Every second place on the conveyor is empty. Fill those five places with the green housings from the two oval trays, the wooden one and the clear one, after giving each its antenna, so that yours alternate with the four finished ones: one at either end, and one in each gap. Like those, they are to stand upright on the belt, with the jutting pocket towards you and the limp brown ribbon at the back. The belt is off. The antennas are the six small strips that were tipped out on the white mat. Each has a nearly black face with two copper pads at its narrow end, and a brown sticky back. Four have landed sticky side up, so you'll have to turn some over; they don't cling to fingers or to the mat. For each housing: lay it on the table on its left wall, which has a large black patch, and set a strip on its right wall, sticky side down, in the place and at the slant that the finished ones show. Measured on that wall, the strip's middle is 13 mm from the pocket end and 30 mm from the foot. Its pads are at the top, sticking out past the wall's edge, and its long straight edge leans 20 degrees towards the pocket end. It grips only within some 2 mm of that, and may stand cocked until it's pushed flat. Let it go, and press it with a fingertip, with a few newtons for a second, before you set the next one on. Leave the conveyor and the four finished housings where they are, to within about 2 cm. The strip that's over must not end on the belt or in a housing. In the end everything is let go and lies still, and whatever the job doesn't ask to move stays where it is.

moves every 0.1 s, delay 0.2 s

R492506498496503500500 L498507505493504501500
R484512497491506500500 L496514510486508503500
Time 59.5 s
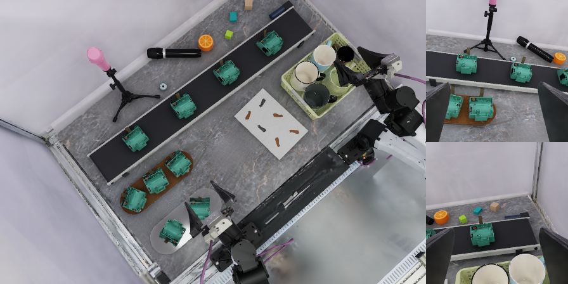C579 R598764369448484584584507554085 L488755264435497576576483563085

R476522495486511500500 L495520514480512504500
R477527498482517500500 L500521520477518505500
R493515503487519502500 L509511518484519505500
R498510505487522506500 L510508517485520506500
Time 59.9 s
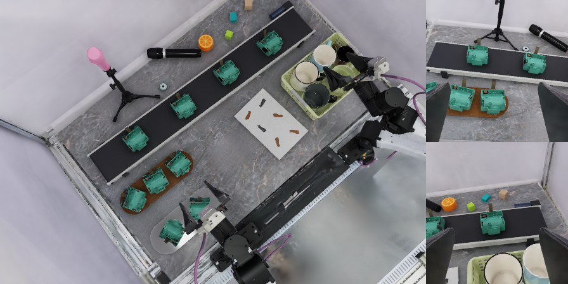C579 R589771366445495584583507555085 L483761265435507575575491566085

R498507503487523508500 L507507514484518507500
R497501500489518509500 L504503509487514507500
R491507497488518508460 L501507511485514507500
R489518497485518506460 L500511511484514507500
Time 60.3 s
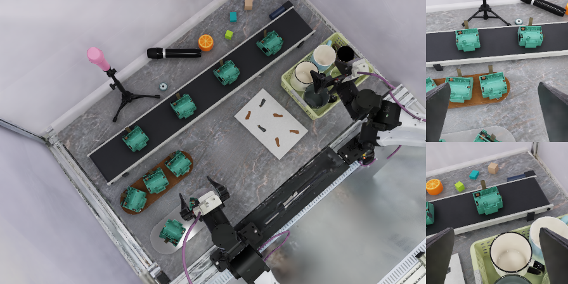C579 R583780366459509591591511540085 L484767270448521583585502553085

R491514497488516505460 L501506508487512507500
R490515496487516506475 L499507509486512507500
R489521495486517505479 L499509509484513508500
R493513495489515505490 L500504507488512508500
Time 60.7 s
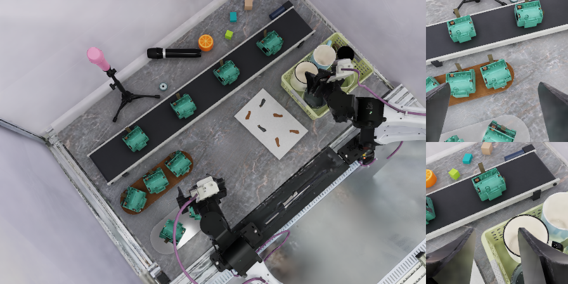C579 R576789365472524593596514525032 L483773274458535583590512541085

R490517494488516505500 L499507509486513508500
R491522494487517503500 L499509510485514507500
R493514495490514504500 L501504508488513507500
R490519494488514503500 L499506510486514507500
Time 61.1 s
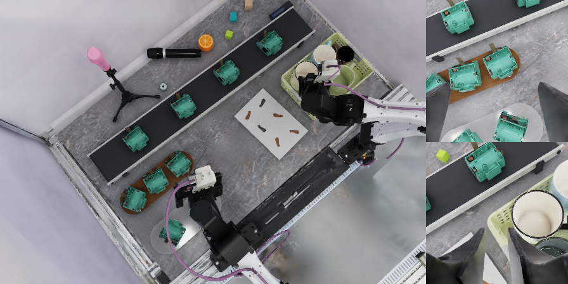C579 R571797363482536592598518512022 L481777276463546581593519531085

R490523491486514503500 L499510509484514507500
R489515492488512503500 L501505507488512507500
R486521492486513502500 L499506508487513507500
R488525491484514501500 L497509506485513508500
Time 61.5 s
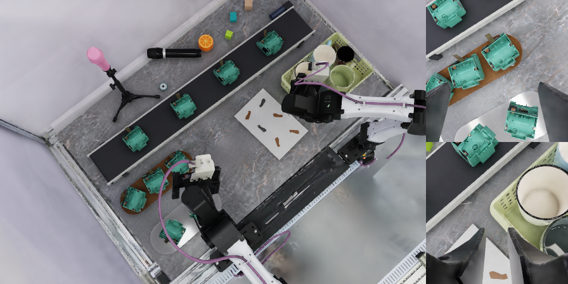C579 R566805362494547588598519496022 L480783280472559576596525516085

R490517493487512502500 L497505506487511507500
R488522493486512501500 L496509507485511507500
R489525492484513500500 L495511506484512507500
R490518494487512500500 L496506504487510507500
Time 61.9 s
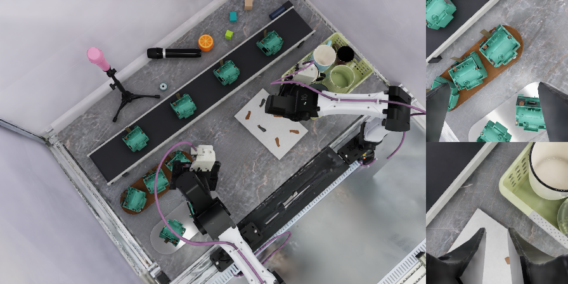C579 R560814360503560580597518483022 L479788283479568570596528502085

R487523493485513500500 L495509505485511507500
R489526492484513499500 L495511505483512507500
R492518493487511500500 L496506504486511507500
R490522493485512499500 L494510505485512507500
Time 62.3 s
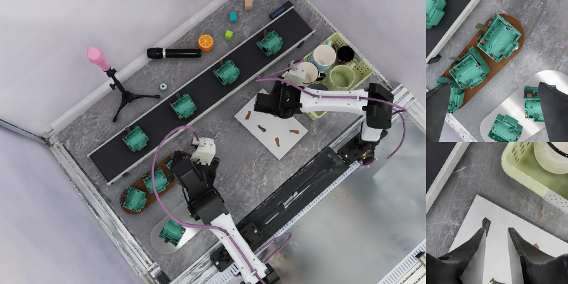C579 R555823358511570570594515470022 L478793285483578560595530488085

R489525491484513499500 L495512503483512507500
R490517493486511499500 L495506503486511506500
R490524492485512498500 L495510505484512506500
R493527491483513497500 L494513503482513506500
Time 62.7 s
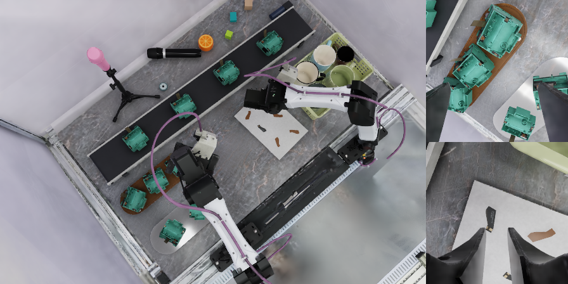C579 R549832357518580557590510458022 L476798288486586549591530473085

R494517492486511498500 L496508501486511506500
R500509494491508498500 L495511502484512506500
R507498494495504497500 L495512501482513506500
R507490496498502498500 L493515504479515506500
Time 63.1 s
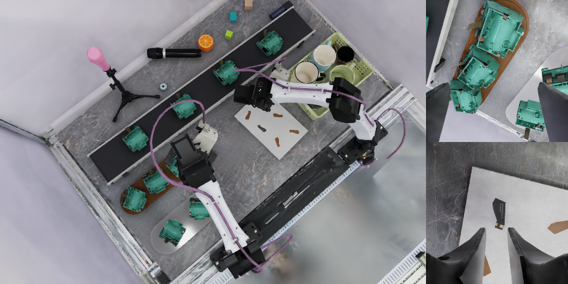C579 R545842356524587543585503447022 L475803291488592537587527459085

R506489497 L493520505476516506500
R505489498 L493522500475516506500
R505490499 L493520497475517507500
R504492499 L493518495479515506500
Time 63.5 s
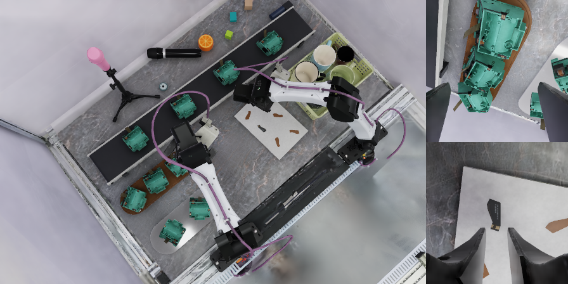C579 R545843355525588540584501445022 L473810294489597520580521444085

R503494500 L493517493483512505500
R501495500 L494515492486510504500
R499496500 L496508493490507504500
R498496501 L497508493493506503500
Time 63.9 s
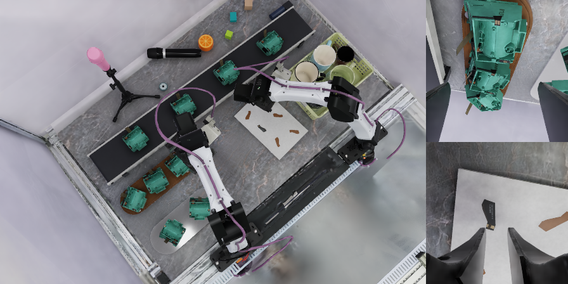C579 R547842355528588539583498445022 L471819295487599503572512432085

R498497501 L499509493495504502500
R498497501 L499510493496503501500
R498497501 L498510495497503501500
R498497501 L497509496497502501500
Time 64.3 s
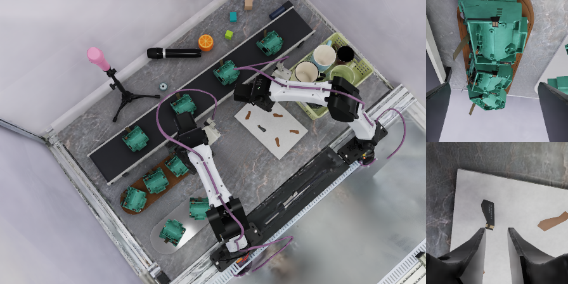C579 R547841355528588539583498445022 L470822294485599499570510429085

R498498501 L497510496497502501500
R498498501 L497510495497502501500
R499498501 L498507495497502501500
L498504495497502501500
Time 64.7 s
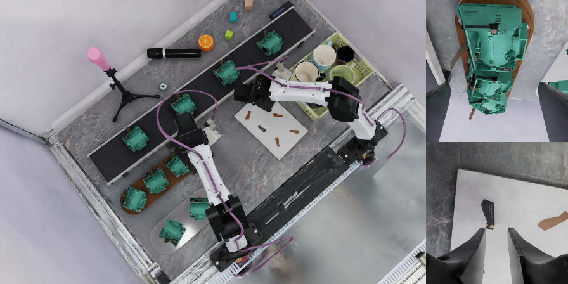C579 R547841355528588539583498445022 L470824294485599499569510428085

L498501496497502501500
L499501495497502501500
R499502500 L499501495497502501500
R500502500 L499500495497502501500
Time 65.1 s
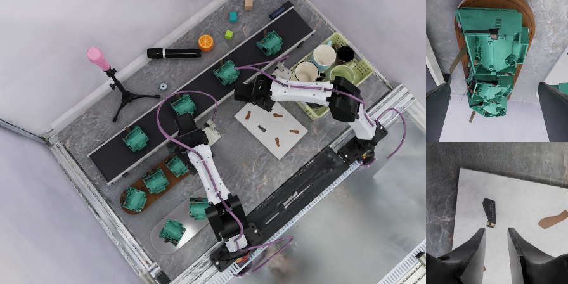C579 R547840355527588539583499445022 L470826295485599499569510428085

L499500495497501501500
L500500495
L501501496
R501502500 L501501496
R501502500 L501500498
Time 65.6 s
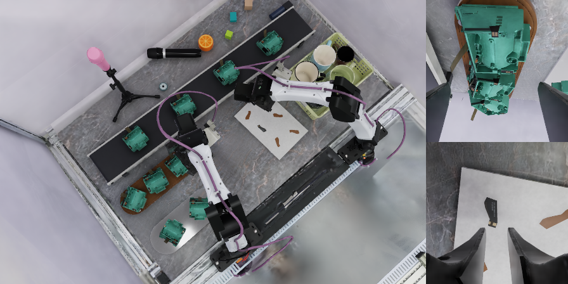C579 R546840355526588540583500445022 L469826294483599498568510427085

hold
R501502500
hold
R501501500
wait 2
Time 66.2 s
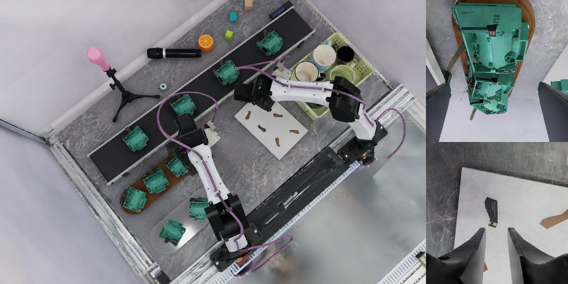C579 R546840355526588540583500445022 L469826293483599497568509427085

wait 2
L501504501
L501508501502499499500
L501515501502498499500
L501521501503497499500
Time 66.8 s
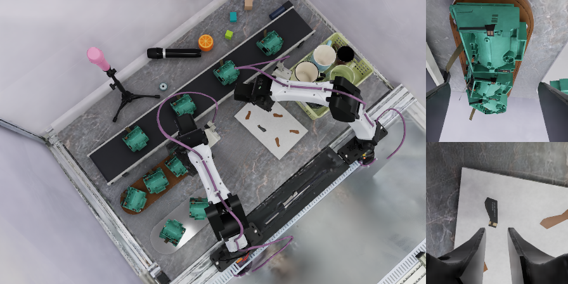C579 R546840355526588540583500445022 L470826293484599496568508427085

L500522504504497499500
L498521506505498500500
L497518508505498500500
L496515508505498500500
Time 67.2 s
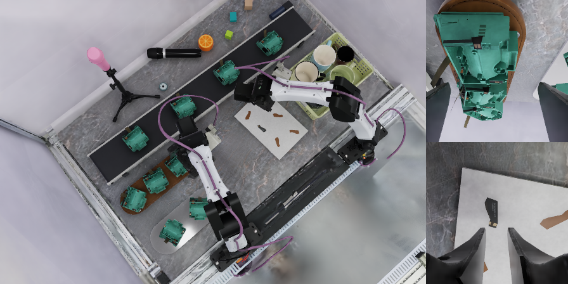C579 R546840355526588540583500445022 L470831291485599494568506427085

L496511508505497500500
L496510506504498500500
L497510505504498500500
L497512504504498500500
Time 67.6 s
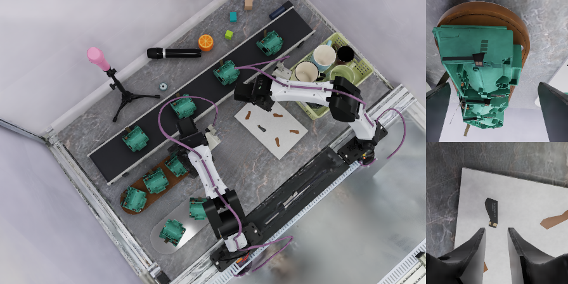C579 R546840355526588540583500445022 L470835292484599495568507427085

L497511504503498500500
L497508504503498500500
L497505505504498500500
L497503504504498500500
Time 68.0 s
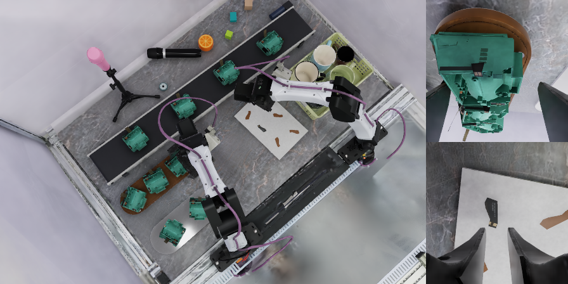C579 R546840355526588540583500445022 L470837292484599495568507427085

L498502504503498500500
L498502503503498499500
L499501503503498499500
L499501502
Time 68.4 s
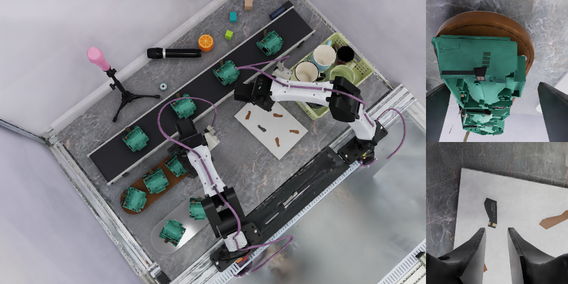C579 R546840355527588540583500445022 L469838292484599496569508428085

hold
hold
hold
hold
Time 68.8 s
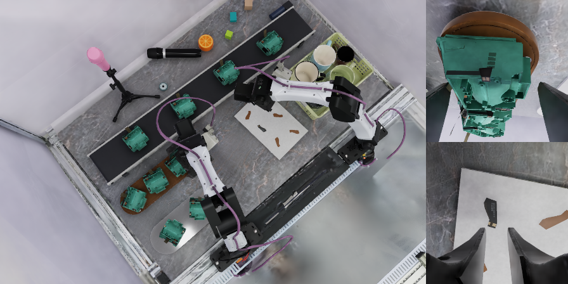C579 R546840355527588540583500445022 L469838293484599498569509429085

hold
hold
L501499500500500500460
L501499500500500500460
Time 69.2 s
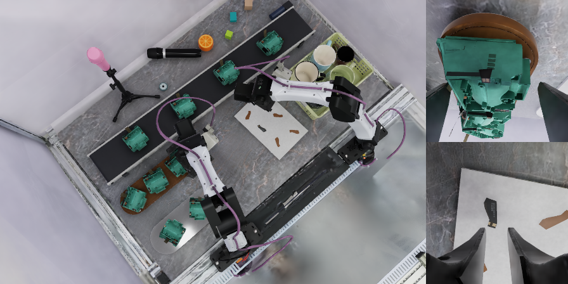C579 R546840355527588540583500445022 L469839293485599498570509429085

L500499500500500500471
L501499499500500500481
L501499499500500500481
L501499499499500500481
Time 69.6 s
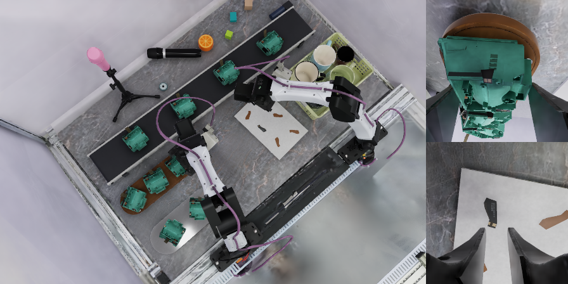C579 R546840355527588540583500445022 L469839293484599498570510429065

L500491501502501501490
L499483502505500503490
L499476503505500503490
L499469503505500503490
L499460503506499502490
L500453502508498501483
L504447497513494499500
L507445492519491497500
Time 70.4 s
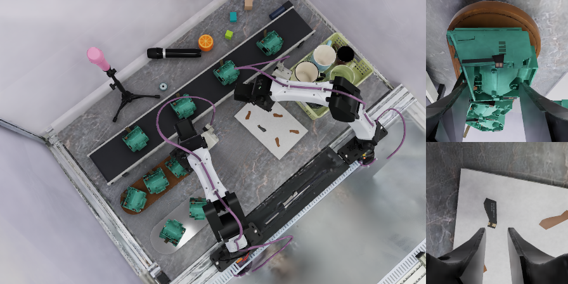C579 R546840355527588540583500445022 L469833293483599501570513430046

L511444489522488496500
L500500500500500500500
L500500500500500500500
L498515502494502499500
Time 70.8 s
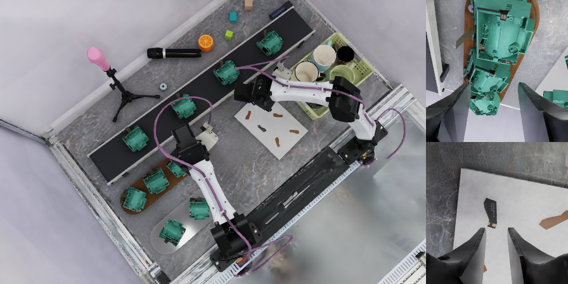C579 R546840355527588540583500445022 L470818291483597517576524439045

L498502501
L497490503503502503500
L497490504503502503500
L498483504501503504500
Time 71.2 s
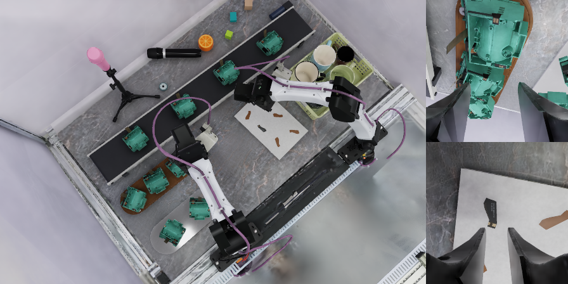C579 R546840355527588540583500445022 L470822291486598512577518439045

L499476504499504504500
L503474507494507505538
L507475510489510506538
L506493508487510505527
L502512502487508503500
L496522495489505502500
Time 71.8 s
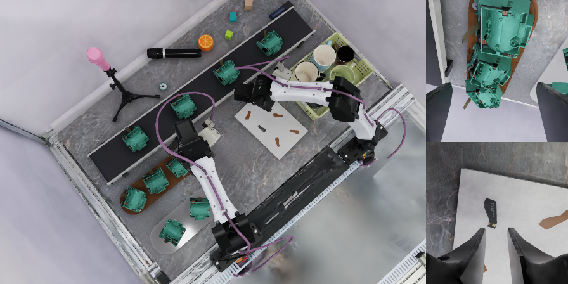C579 R546840355527588540583500445022 L471814294483598512573521435082

L494519495492504503500
L493517497494503502500
L492516501496503503500
L492516503497503502500
